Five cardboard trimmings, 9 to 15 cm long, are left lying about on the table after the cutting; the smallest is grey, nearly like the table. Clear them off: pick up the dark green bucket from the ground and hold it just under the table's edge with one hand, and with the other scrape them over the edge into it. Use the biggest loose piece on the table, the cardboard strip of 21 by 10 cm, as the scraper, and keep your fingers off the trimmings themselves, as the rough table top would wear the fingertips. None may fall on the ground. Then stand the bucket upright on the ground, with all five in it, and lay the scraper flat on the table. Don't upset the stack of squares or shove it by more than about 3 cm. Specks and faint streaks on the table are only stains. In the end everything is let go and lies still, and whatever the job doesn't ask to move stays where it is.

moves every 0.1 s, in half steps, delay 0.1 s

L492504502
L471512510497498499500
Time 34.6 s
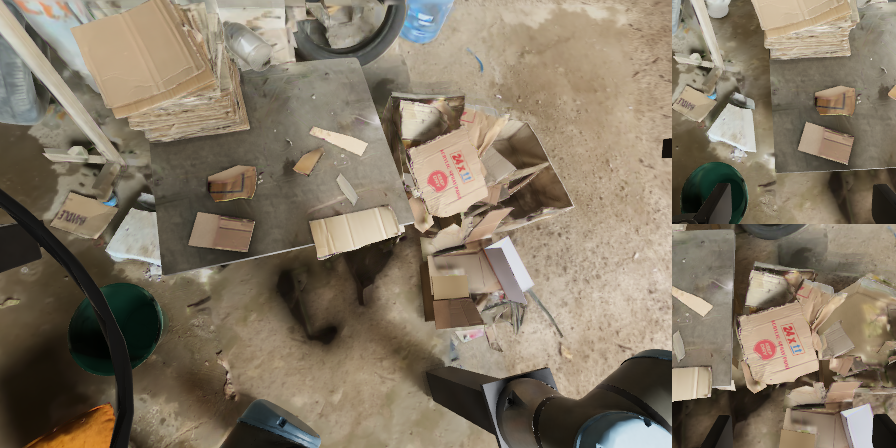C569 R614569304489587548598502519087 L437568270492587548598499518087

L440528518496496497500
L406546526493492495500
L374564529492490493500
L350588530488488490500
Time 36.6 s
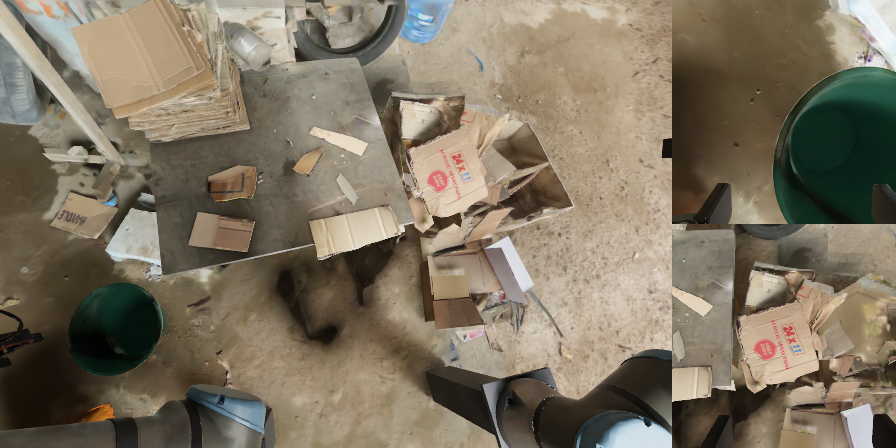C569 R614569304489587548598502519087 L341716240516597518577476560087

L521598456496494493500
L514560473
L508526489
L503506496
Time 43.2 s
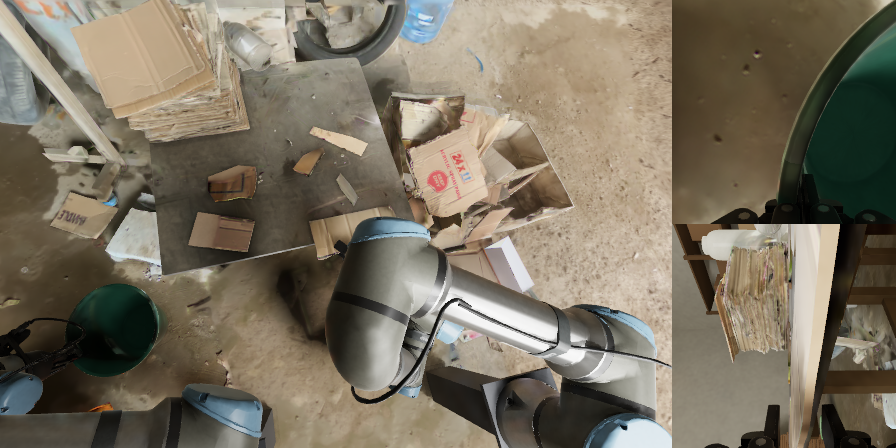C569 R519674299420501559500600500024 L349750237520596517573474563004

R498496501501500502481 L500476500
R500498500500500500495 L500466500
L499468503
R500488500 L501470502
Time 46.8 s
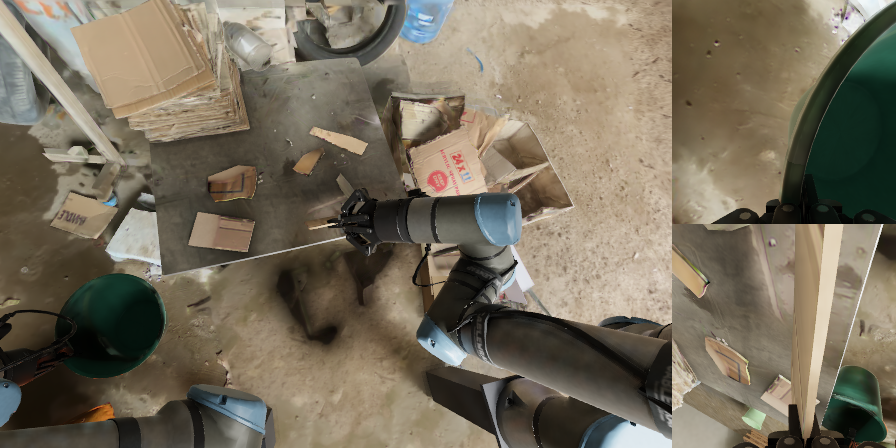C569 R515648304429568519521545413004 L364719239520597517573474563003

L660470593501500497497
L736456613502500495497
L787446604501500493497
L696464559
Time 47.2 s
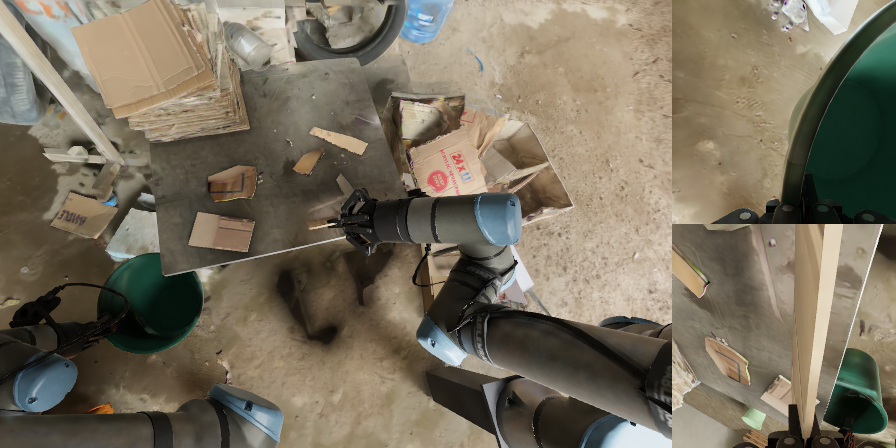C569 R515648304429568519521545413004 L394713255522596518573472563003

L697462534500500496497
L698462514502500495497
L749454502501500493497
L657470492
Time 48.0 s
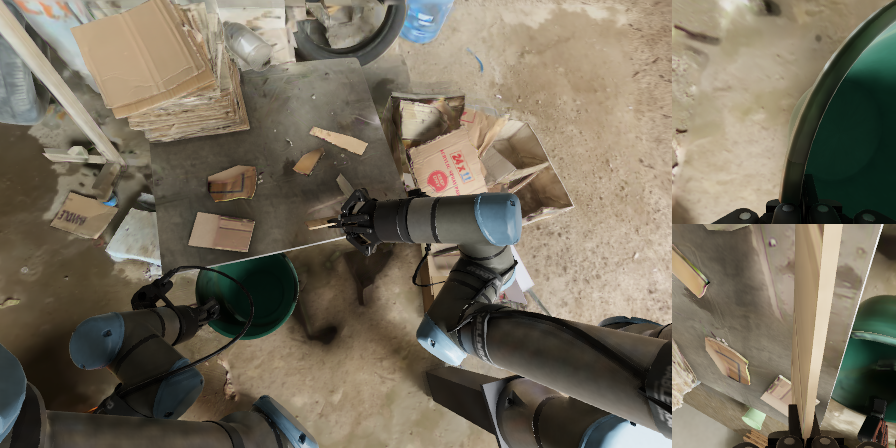C569 R515648304429568519521545413004 L448703260526595518571469563003

hold
R493500504
R470500517
R439500535500498500497
R406498553
R382498567500494500497
R362498577500492500497
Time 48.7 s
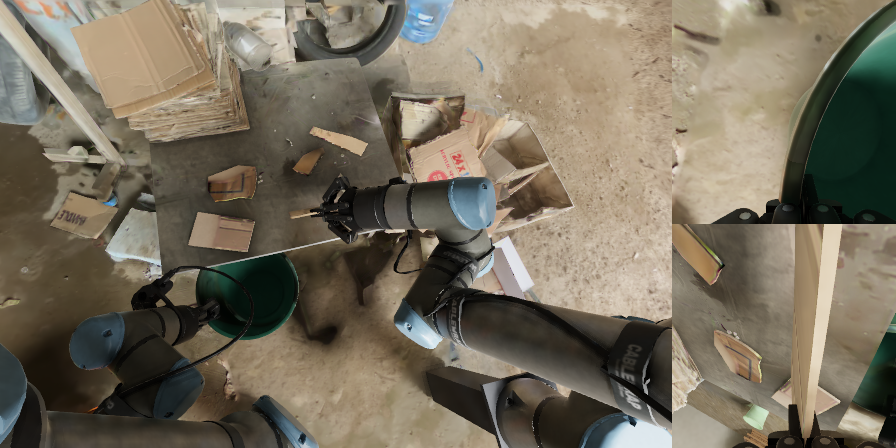C569 R503648311429568518521545413004 L448703260526595518571469563003

R350502581500492500497
R344502581499492503497
R343504580499492503497
R348502575499492503497
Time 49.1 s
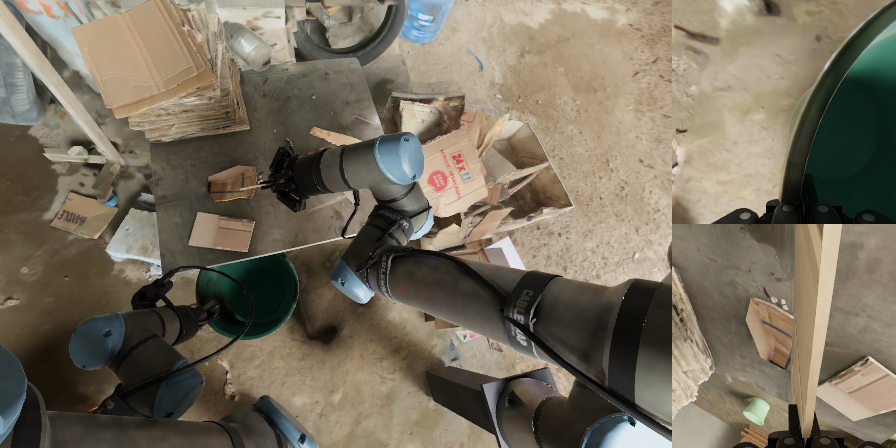C569 R476648326428568515525545414004 L448703260526595518571469563003

R357504568500494500497
R371504559500494500497
R389506550500494500497
R409506538498494501497
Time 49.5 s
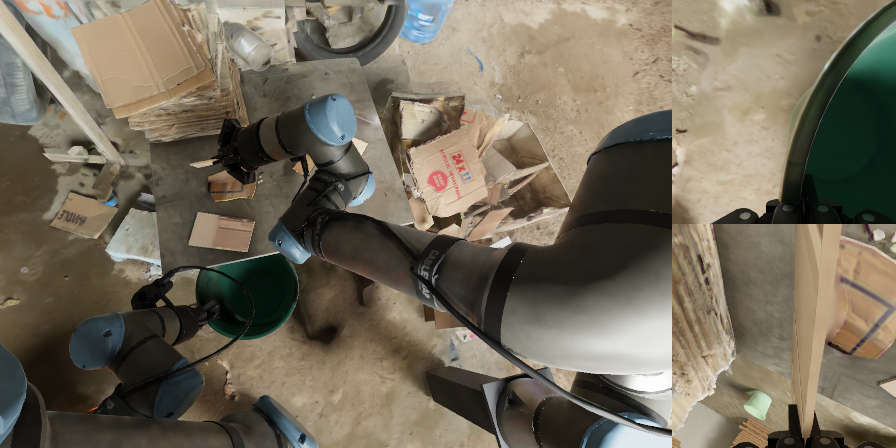C569 R451648338427567512528545416004 L448703260526595518571469563003

R434506524
R460504513
R482502504
R494500501
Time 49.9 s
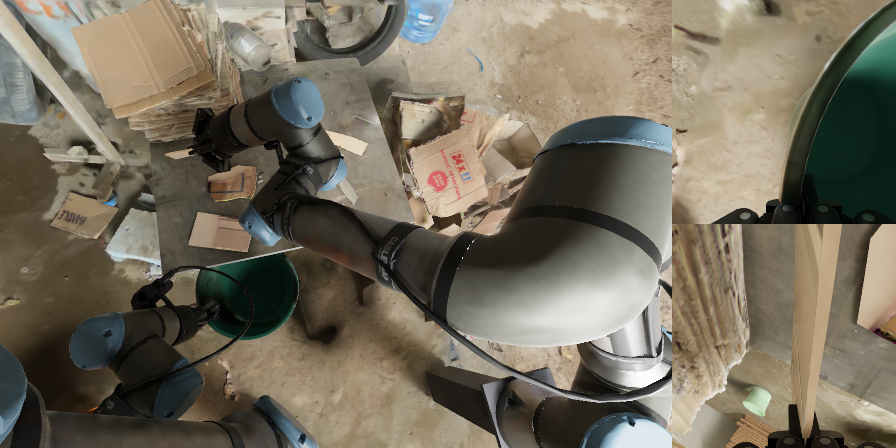C569 R440649343426567510530545416004 L448703260526595518571469563003

hold
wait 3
R499514498
R501526497
R501534497
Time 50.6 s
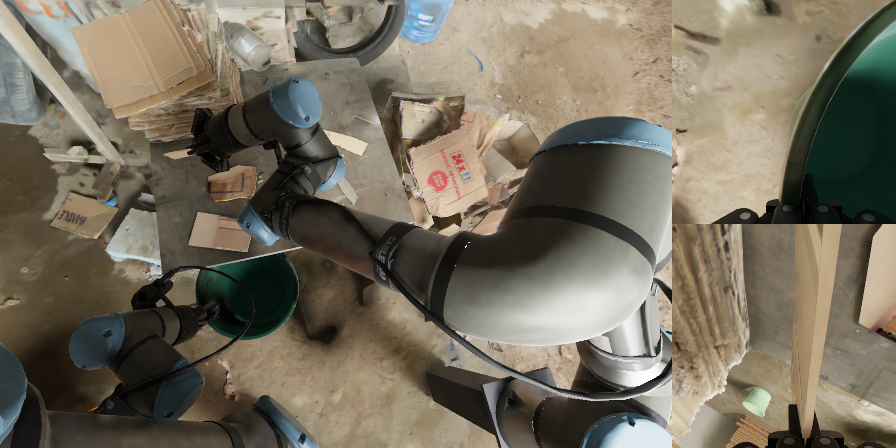C569 R440650343426567510530545416004 L448703260526595518571469563003

R503530496
R502530495
R504530494
R504526489
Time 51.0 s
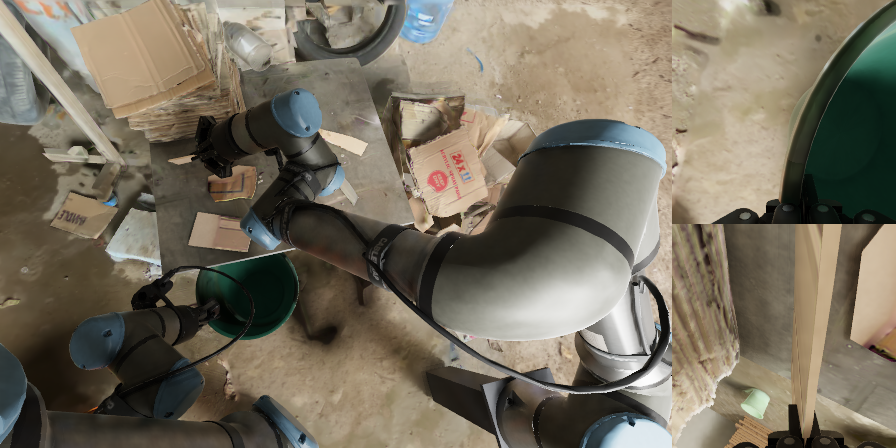C569 R440655342426567510530545416004 L448703260526595518571469563003

R505520484
R507512479
R509508478
R509502478
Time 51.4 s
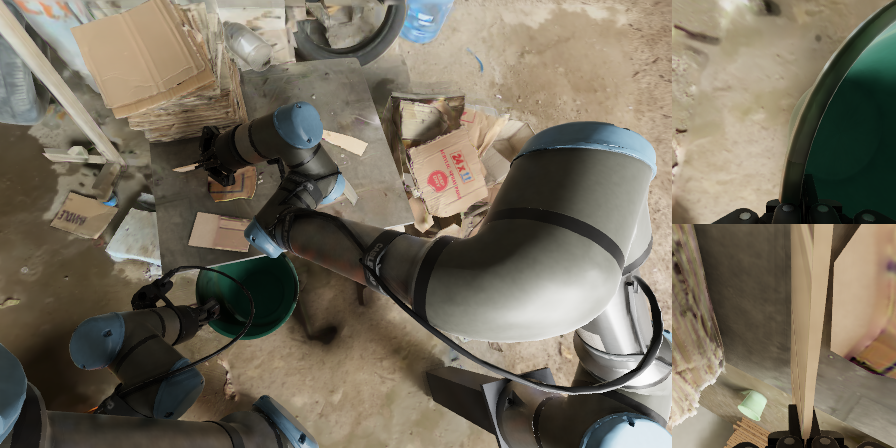C569 R441659339426567510530545416004 L448703260526595518571469563003

R508504476
R509504473
R512504470
R514504464
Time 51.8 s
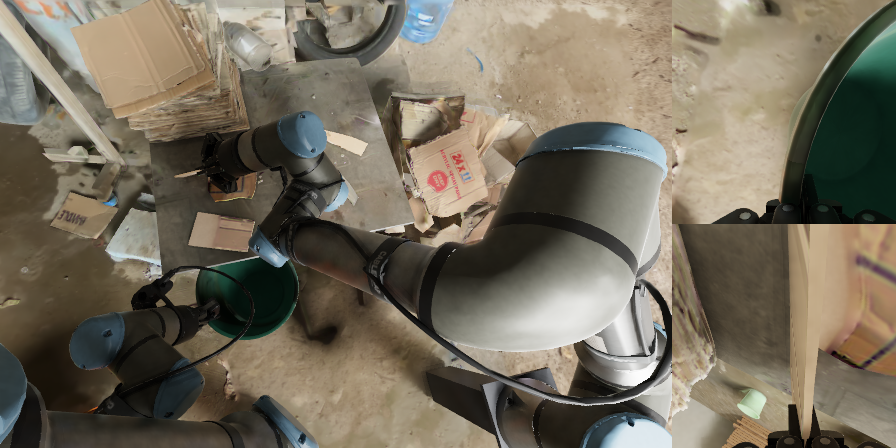C569 R442659336426567510530545416004 L448703260526595518571469563003

R514504464
R514504464
R513504467
R514504464
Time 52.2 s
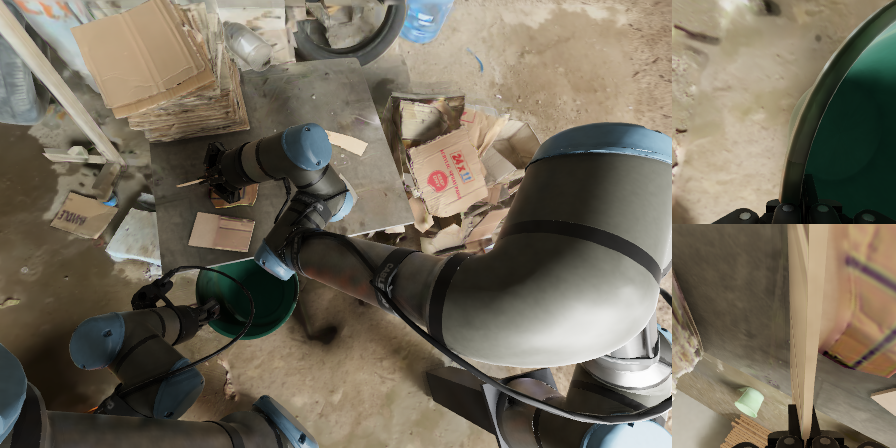C569 R444659330426567510529546416004 L448703260526595518571469563003

R511504472
R510504471
R510504471
R514504464
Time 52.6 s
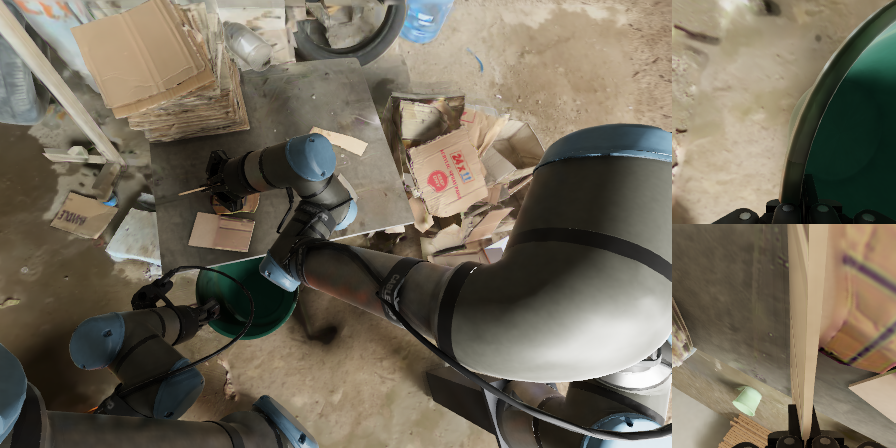C569 R446659325426567510529546416004 L448703260526595518571469563003

R514504464
R514504466
R514504464
R514504466
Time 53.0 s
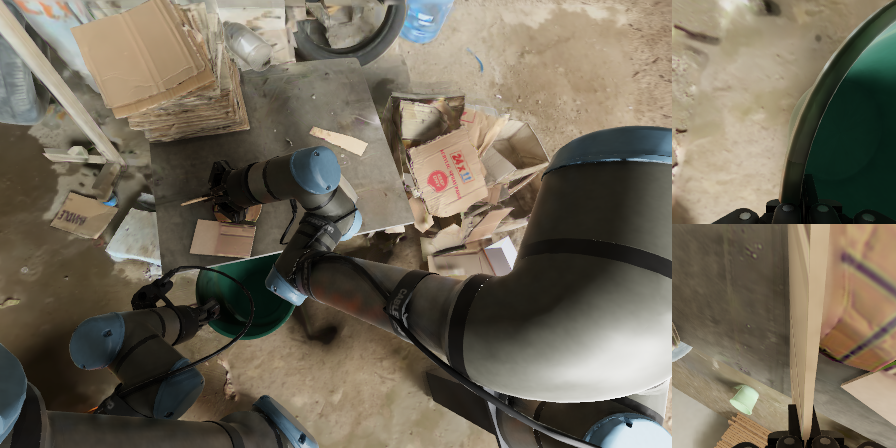C569 R448659320426567510529546416004 L448703260526595518571469563003

R513504471
R511504472
R512504470
R514504464
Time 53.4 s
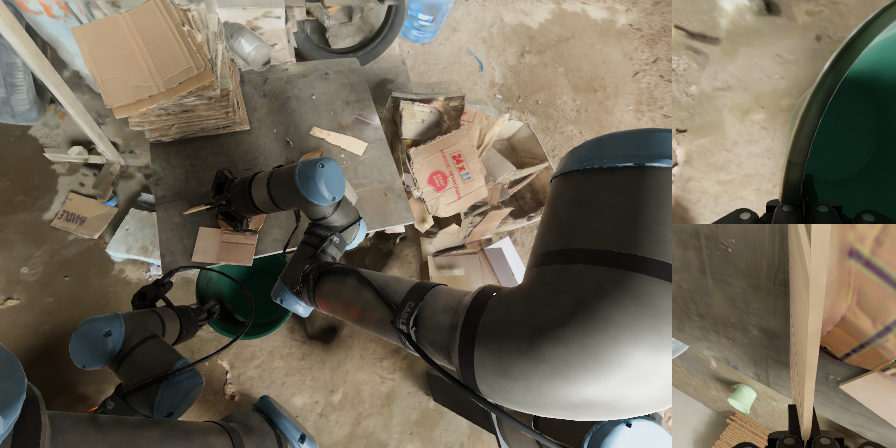C569 R450659315426567510529546416004 L448703260526595518571469563003

R514502464
R514502464
R514504464
R514504466
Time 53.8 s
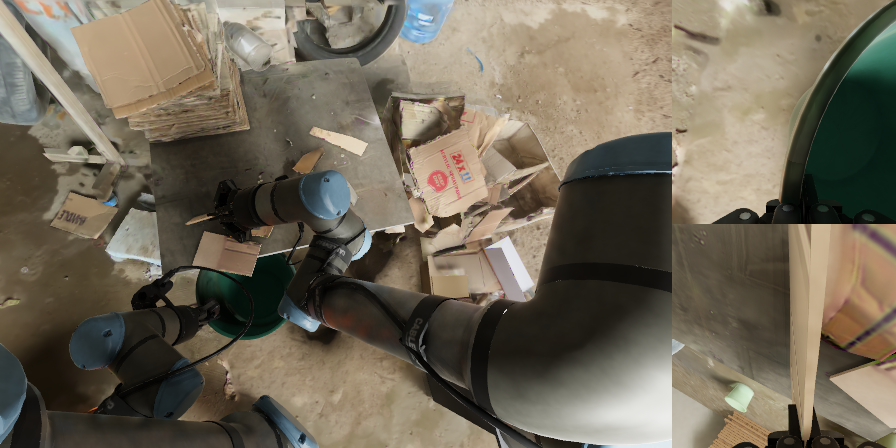C569 R452659309426567510530545416004 L448703260526595518571469563003

R511502472
R511502472
R512502470
R514502464
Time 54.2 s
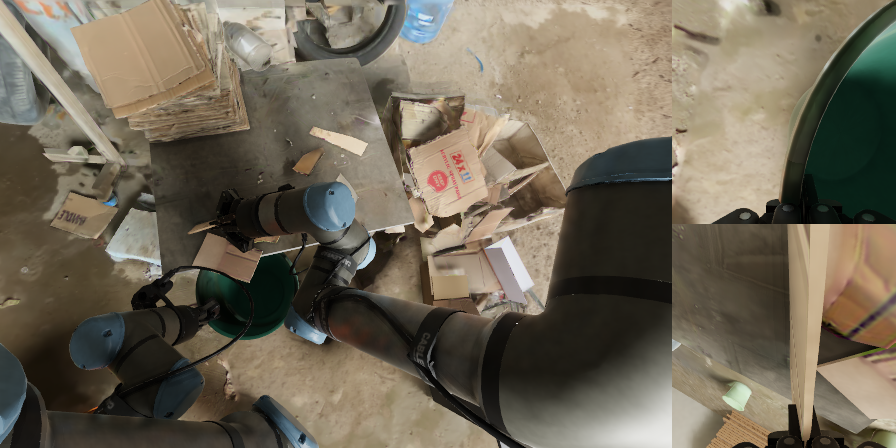C569 R453659305426567510530545416004 L448703260526595518571469563003

R514502466
R514504466
R514504466
R514502464
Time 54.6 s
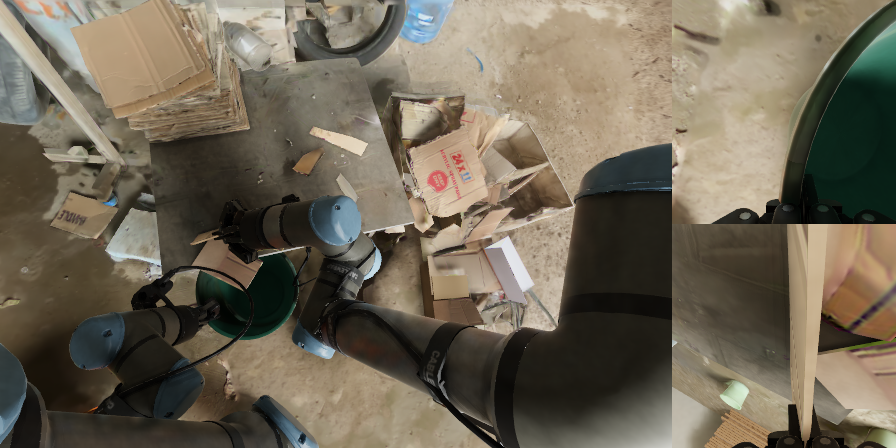C569 R456659299426567510529545416004 L448703260526595518571469563003

R511502472
R511502472
R511502472
R514502464
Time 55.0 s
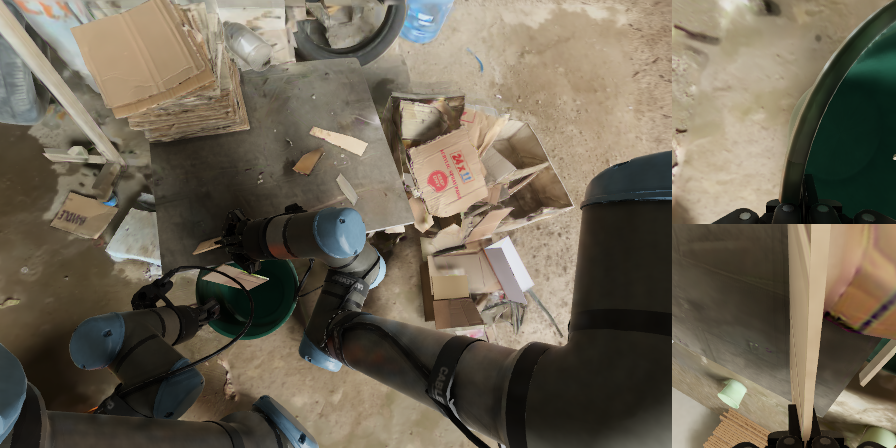C569 R458659294426567510530545416004 L448703260526595518571469563003

R514502464
R514502466
R514502466
R514502466
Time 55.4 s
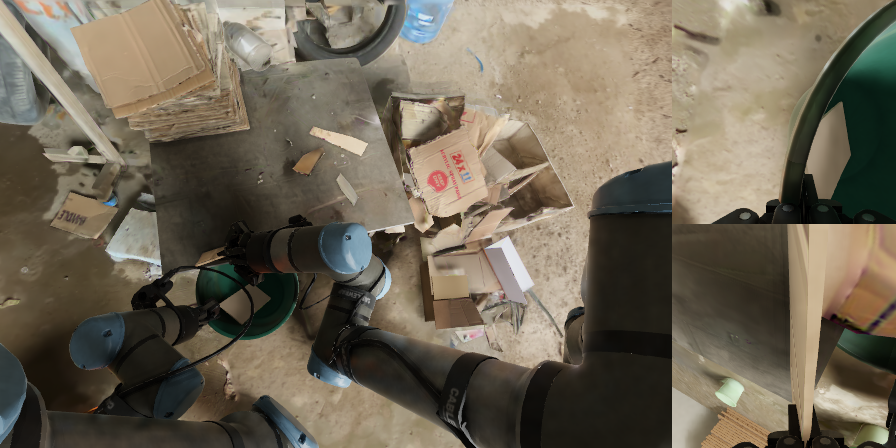C569 R460659288426567510530545416004 L448703260526595518571469563003

R511502472
R511502472
R510502475
R509502478
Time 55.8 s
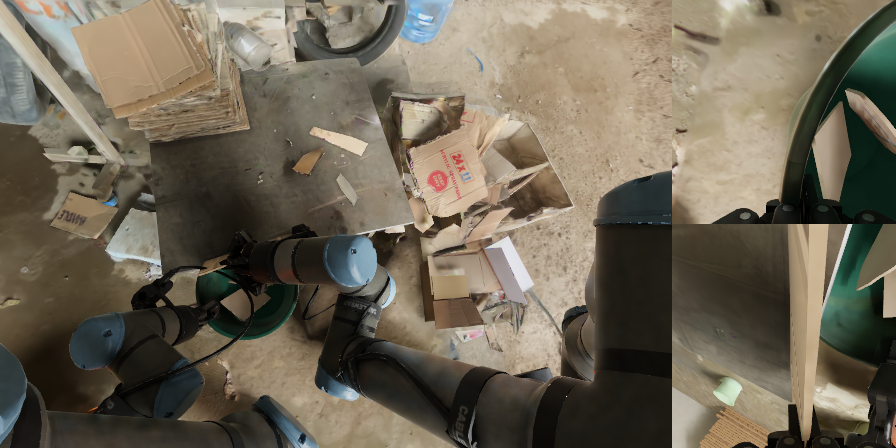C569 R461659283426567510529545416004 L448703260526595518571469563003

R509500482
R509496482
R509494482
R504484489
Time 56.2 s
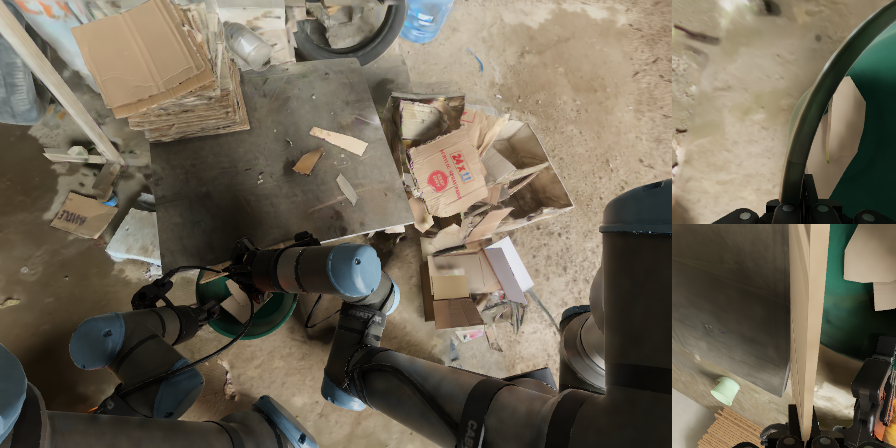C569 R463659280426567510530545416004 L448703260526595518571469563003

R502472495
R502462495
R502462495
R502462495
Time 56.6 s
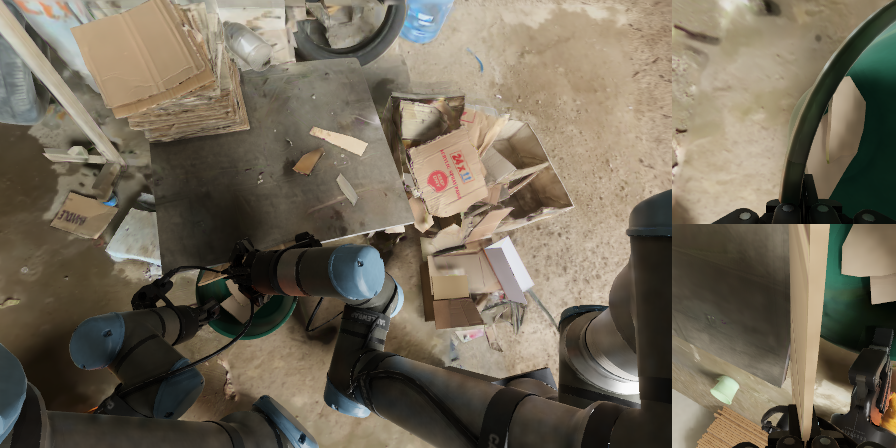C569 R463655279427567510530545416004 L448703260526595518571469563003

R501468497
R501480497
R502492499
R502496499
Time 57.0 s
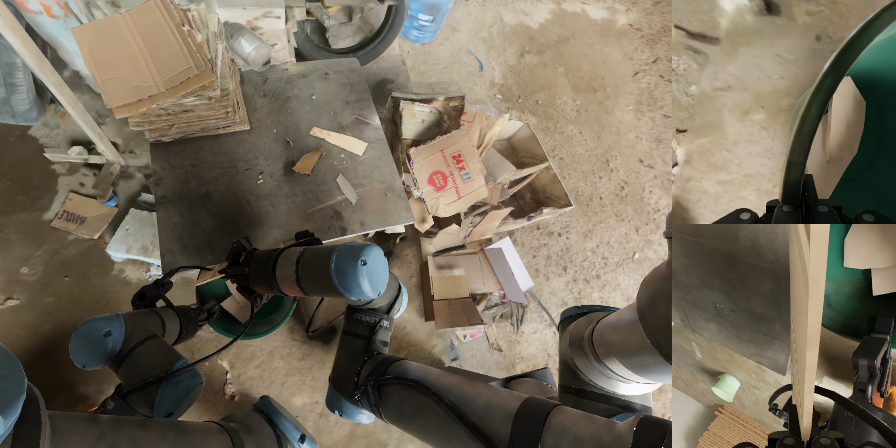C569 R463651278427567510530545416004 L448703260526595518571469563003

R502496499
R500494500
hold
hold
hold
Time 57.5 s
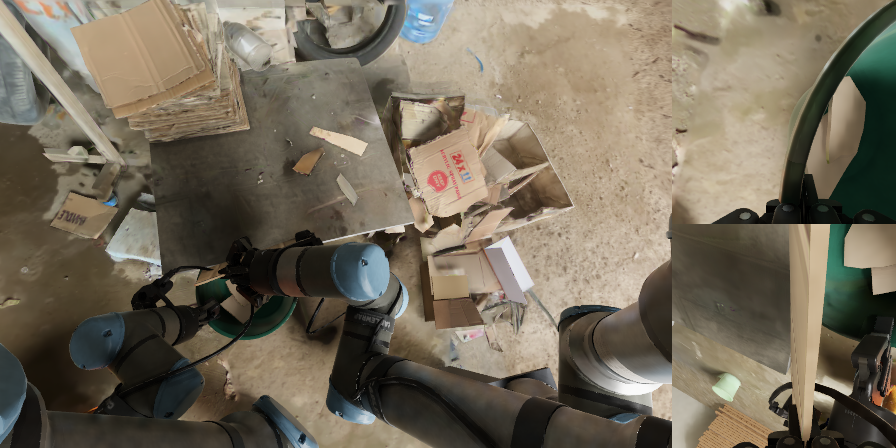C569 R463650278426567510530545416004 L448703260526595518571469563003

hold
R500502522
R499502583502504499496
R502504671501510497497
R521506755501516497497
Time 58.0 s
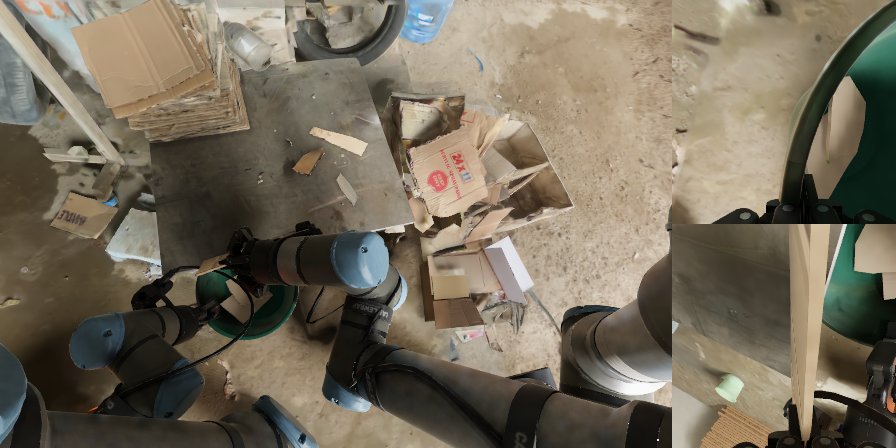C569 R463650287427567511529545416004 L448703260526595518571469563003

R556506813499518498497
R551506716499512498497
R578502722499512498497
R611500738498514501497
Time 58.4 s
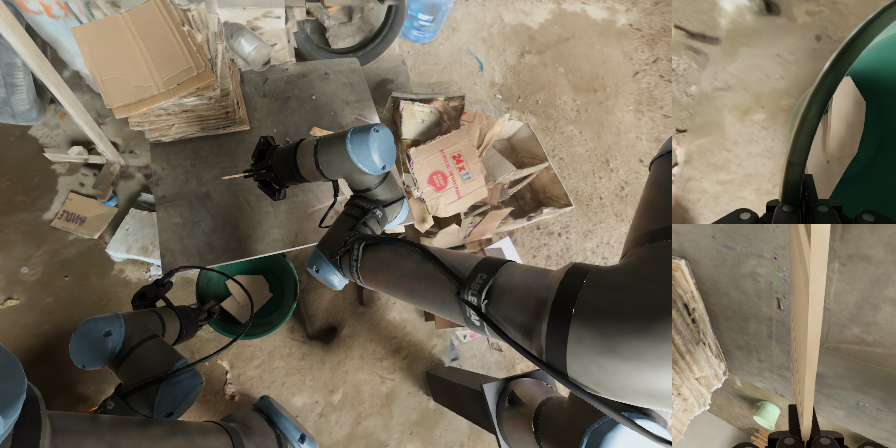C569 R470650331428568518521545413004 L448703260526595518571469563003

R603498717501514502497
R608502679499512503497
R606500646500510500497
R613496656499510503497
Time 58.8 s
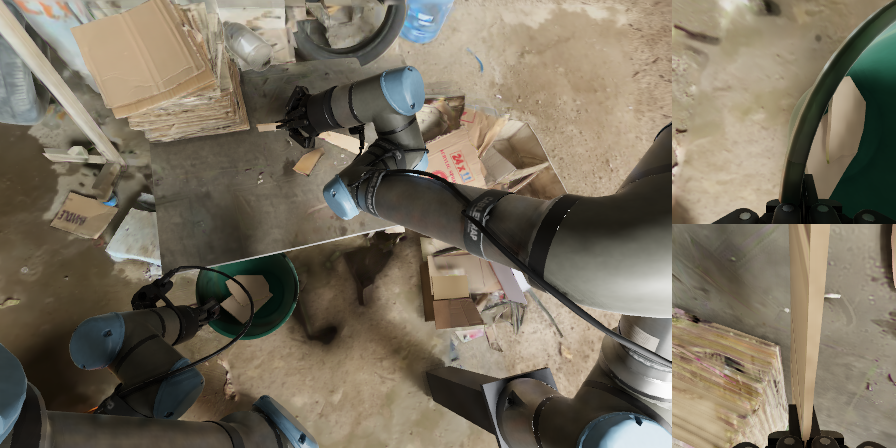C569 R489649368430567523514545412004 L448703260526595518571469563003

R555502566
R513506518
R500506500
R500506500
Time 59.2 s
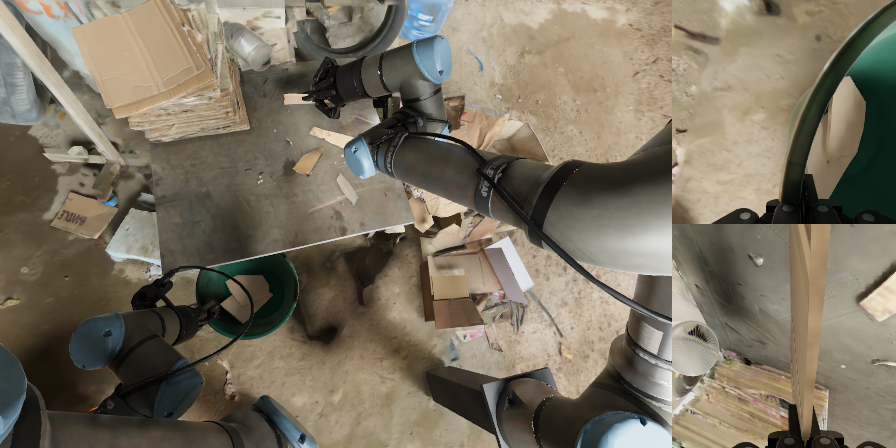C569 R499648382430566525510545411004 L448703260526595518571469563003

R500504500
R500504500
R500504500
hold
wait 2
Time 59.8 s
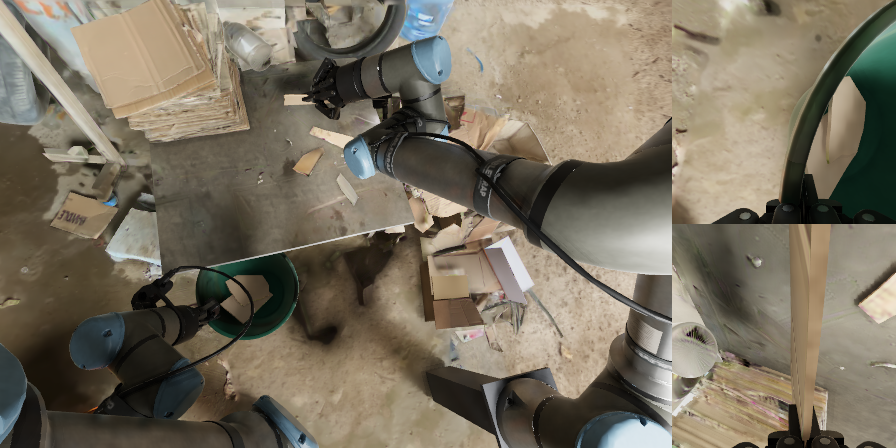C569 R499649382430567525511545411004 L448703260526595518571469563003

hold
L503500501
L510500506
L521500512496496500497
L536500518494494501497
L546500522492492502497
L557498525493490504497
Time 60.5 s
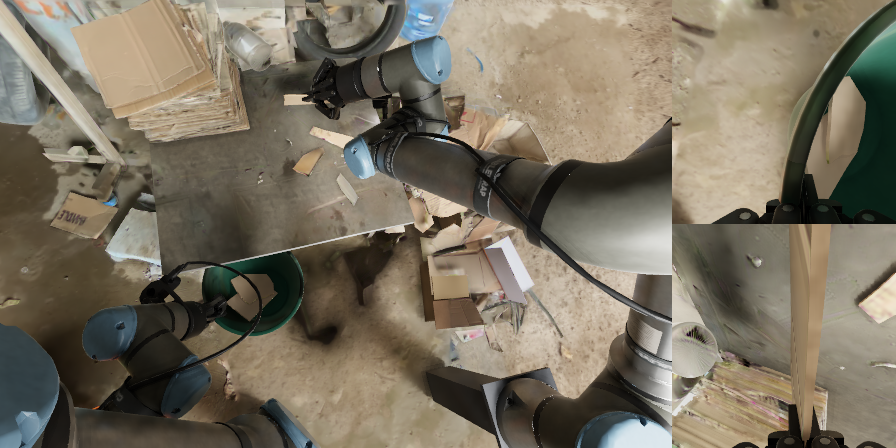C569 R499649382430567525511545411004 L453703262525595516570470565003

L567498527493488504497
L576496527494488505497
L584496525494486505497
L592496524494486505497
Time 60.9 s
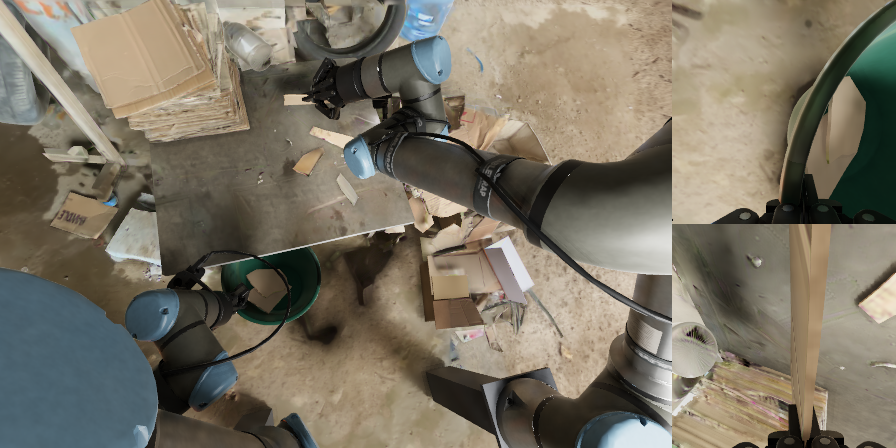C569 R499649382430567525511545411004 L465702267522597514566475571003

L597496521494484505497
L601494515496484504497
L601492510497484504497
L600492504499484503497
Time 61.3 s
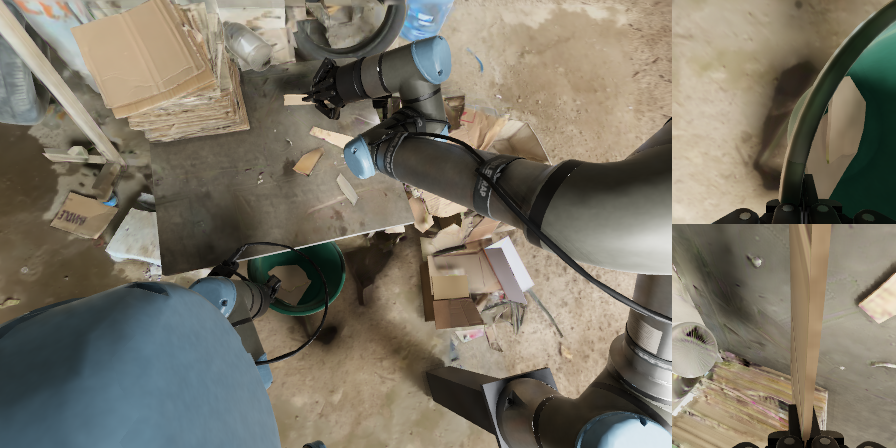C569 R499649382430567525511545411004 L483701270518598512559480578003

L597492501500486504497
L592494497501486502497
L584494494501488502497
L572494493500488500497
